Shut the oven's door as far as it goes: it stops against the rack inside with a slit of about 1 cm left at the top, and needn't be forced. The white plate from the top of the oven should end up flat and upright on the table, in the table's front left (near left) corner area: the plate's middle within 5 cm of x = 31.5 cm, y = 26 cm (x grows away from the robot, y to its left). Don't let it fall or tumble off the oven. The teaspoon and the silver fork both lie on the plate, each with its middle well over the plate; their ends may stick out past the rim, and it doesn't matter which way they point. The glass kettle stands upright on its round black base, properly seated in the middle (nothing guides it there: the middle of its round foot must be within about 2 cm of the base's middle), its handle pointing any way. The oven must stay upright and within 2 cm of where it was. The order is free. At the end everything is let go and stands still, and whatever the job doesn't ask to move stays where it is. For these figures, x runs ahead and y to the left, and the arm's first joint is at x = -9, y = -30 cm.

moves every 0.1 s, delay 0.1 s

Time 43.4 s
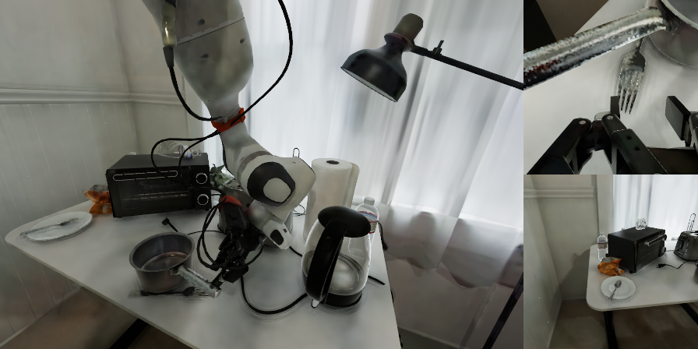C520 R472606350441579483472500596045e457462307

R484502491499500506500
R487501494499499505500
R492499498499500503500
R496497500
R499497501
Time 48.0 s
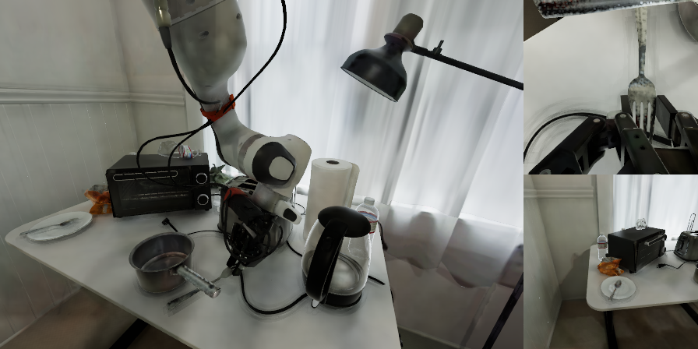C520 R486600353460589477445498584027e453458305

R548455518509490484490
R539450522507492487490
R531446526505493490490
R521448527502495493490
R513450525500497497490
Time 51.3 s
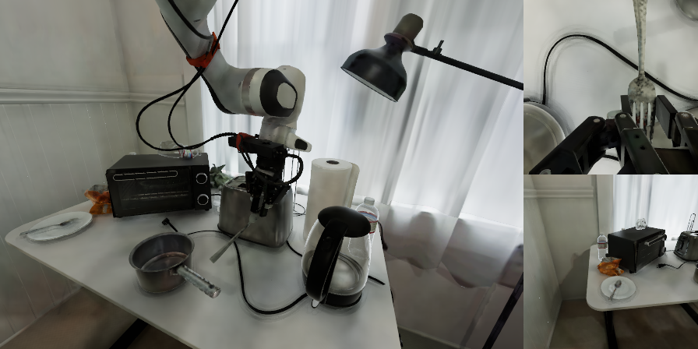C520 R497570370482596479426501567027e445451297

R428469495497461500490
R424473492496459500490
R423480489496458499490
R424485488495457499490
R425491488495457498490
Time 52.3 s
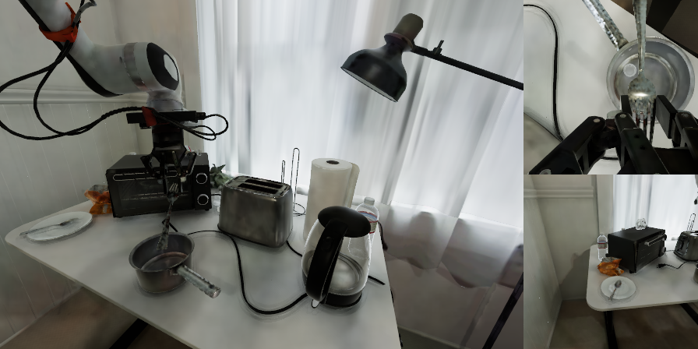C520 R442559372517592464404507473027e426444289

R428509489493457496490
R428512490493457496490
R428515493493458496490
R428517495493458496490
R428519498493458495490
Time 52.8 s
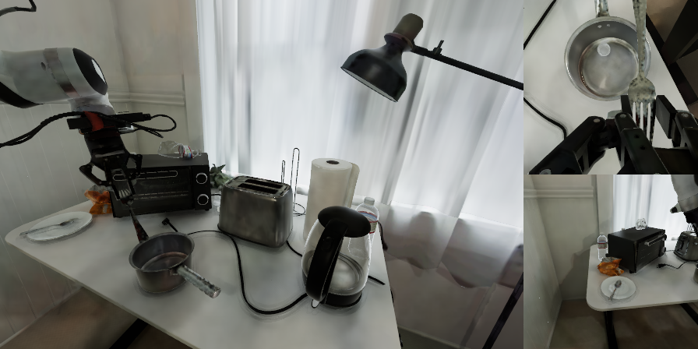C520 R412563370540587472431508428027e419445290

R427520501493458495490
R425521505493458495490
R423522507493458495490
R423524509493458495490
R423525511493458495490
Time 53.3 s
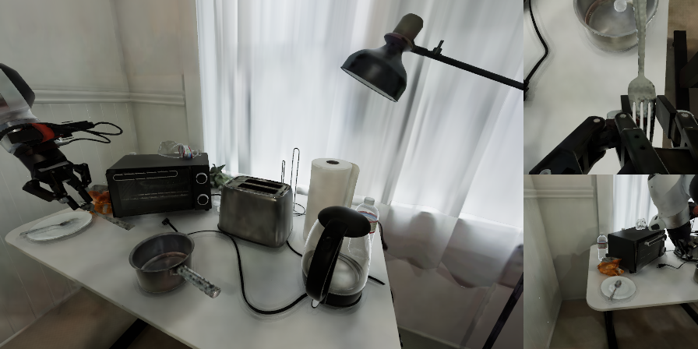C520 R384570370556583493478507403027e411449298

R423527513494458495490
R422528514495458494490
R421531517496458494490
R420533519497458495490
R419536521497458495490
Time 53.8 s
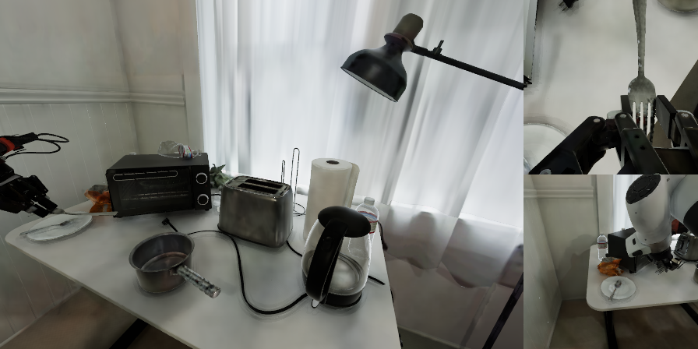C520 R356579375558578522530504405027e400458308

R418538522498458496490
R423541522498461497490
R429542521498463497490
R446545523497471498490
R460548524497477498490
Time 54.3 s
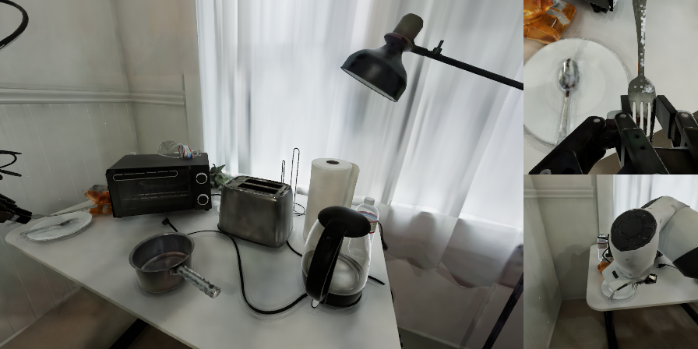C520 R331590384546575548570502429027e389470316

R475544521497484499490
R483538517497489499490
R488529510498492500490
R488521505498494500490
R488515501498494500490
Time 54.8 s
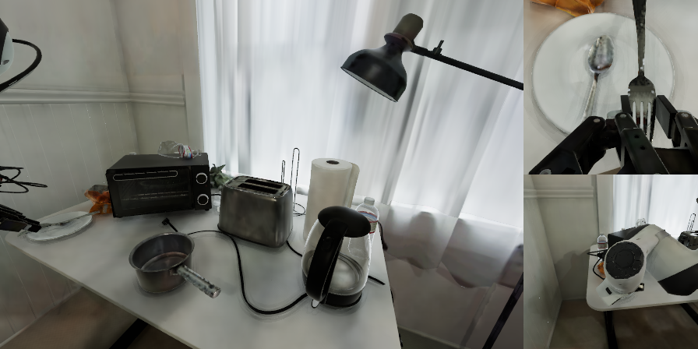C520 R326603392541574552578500438027e385479321

R488512499498494500490
R488510498498494500490
R489509497498494501490
R490508497498494501490
R490507496499495501490
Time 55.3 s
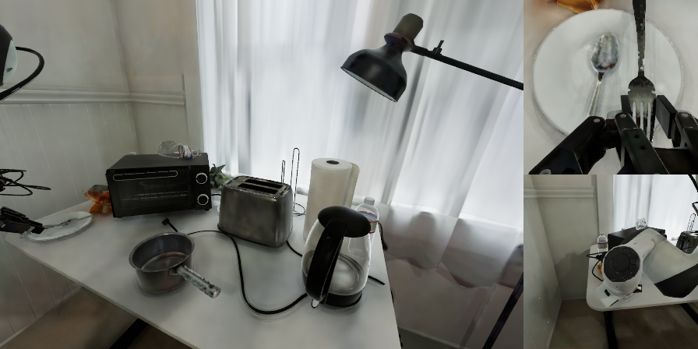C520 R326605393541574552579500438027e384482322

R490507495499495500490
R490506495498495500490
R490506495498495500490
R492505495499496500490
R495504496499497500490
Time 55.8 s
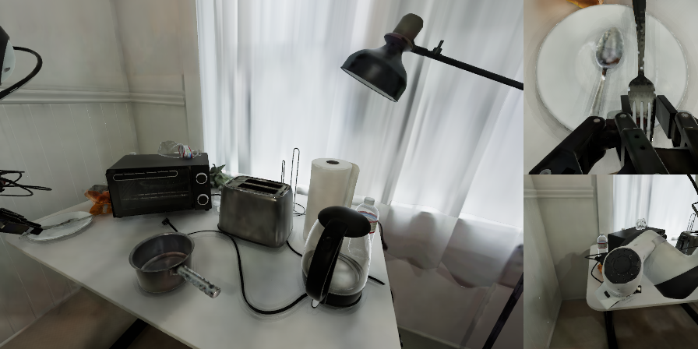C520 R324606393540575553580500440027e384482322

R498502498
hold
hold
hold
hold
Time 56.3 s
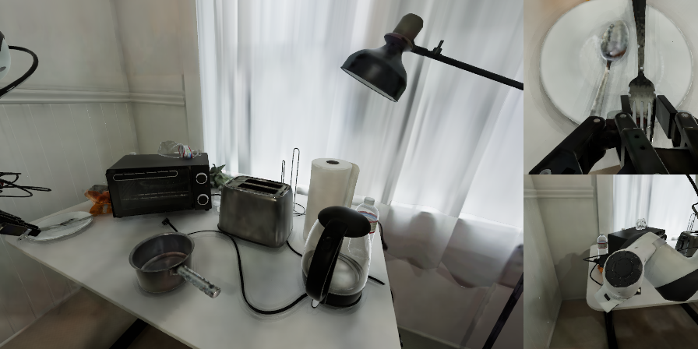C520 R323607393539575554582499442027e383482322

hold
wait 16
R501500499500500500514
R501500499500500500512
R501500499500500500512
R501500499500500500506
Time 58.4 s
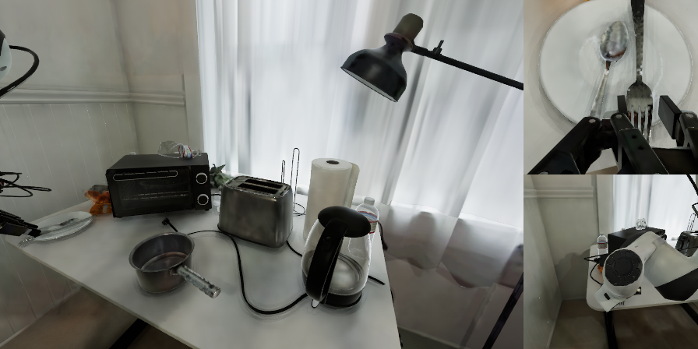C520 R323607392539575553582499442036e383482322

hold
hold
R500489500
R500477500
R498458498500500500510
R497444495500500500510
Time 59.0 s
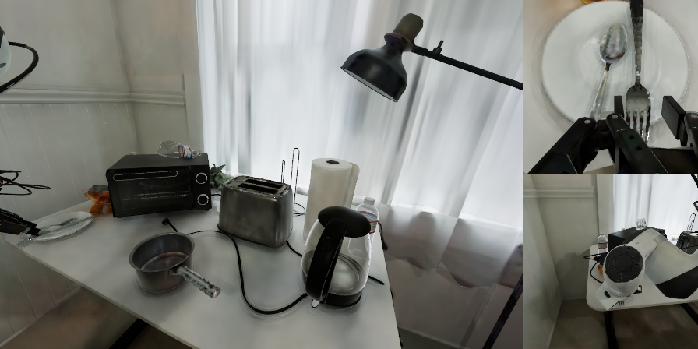C520 R323604392538576553581500442040e384480321

R498439492501500499515
R500440491501500498508
R503455491501501497508
R505470493501501497500
R507485496501501497500
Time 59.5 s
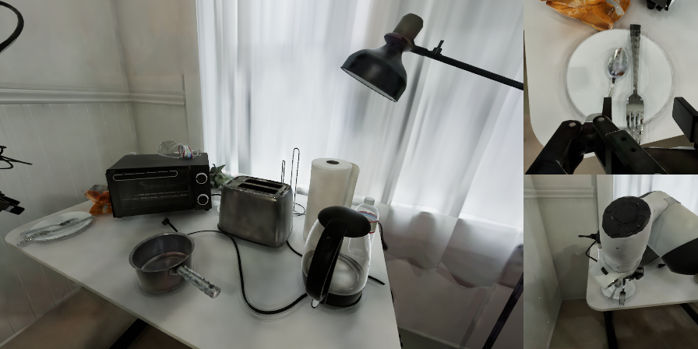C520 R320584390536576553582502443058e388470315

R507495498500501497500
R506499500500501497500
R505499501500501497500
R504498501
R503498501
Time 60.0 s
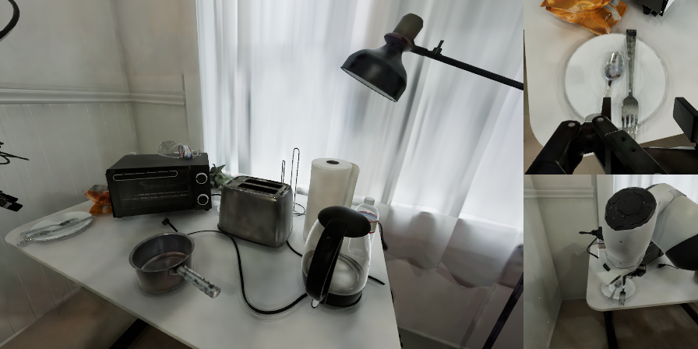C520 R321582390536576554582501443058e388468313

R502498500
R500499501
hold
R498500502
R498500502
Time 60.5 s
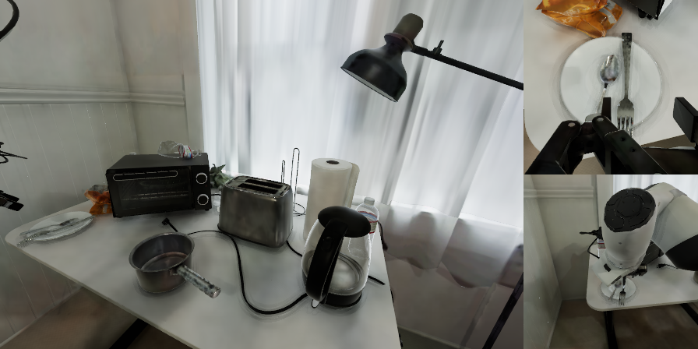C520 R322582389538575554582499442058e388468313

R498501501
R498501501
R498502500
R498502500
R498502500
R499502500
R499502500
hold
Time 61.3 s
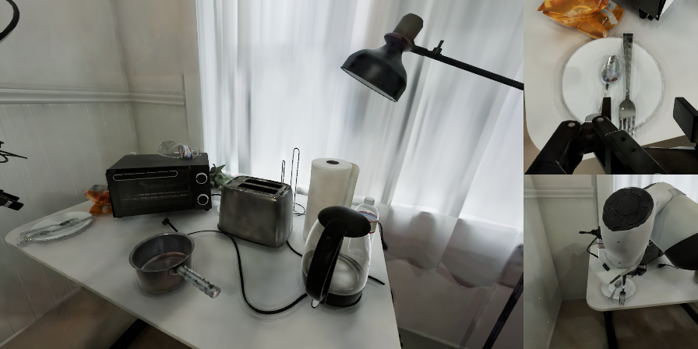C520 R322582390538575554582499442058e388468313

hold
hold
hold
hold
hold
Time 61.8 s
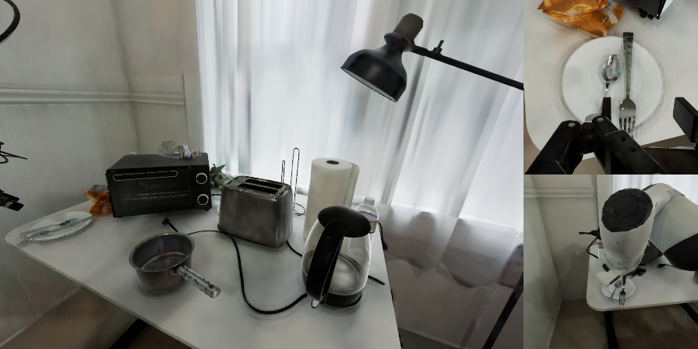C520 R321582390538575553582499442058e388468314

hold
hold
hold
hold
hold
